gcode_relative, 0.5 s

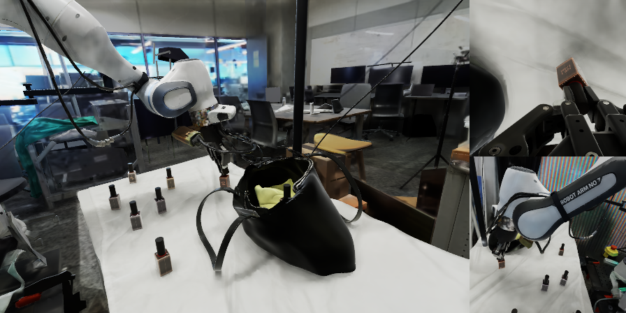R 674 162 99, 24 -2 -97, 0 100 -2, 17. Camera 322 -469 389, 50 80 -32, 84 -55 -5

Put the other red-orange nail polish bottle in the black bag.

G91 G1 X-7.1 Y-32.6 Z34.6 A0.2 B-0.2 C-0.2 S0.3
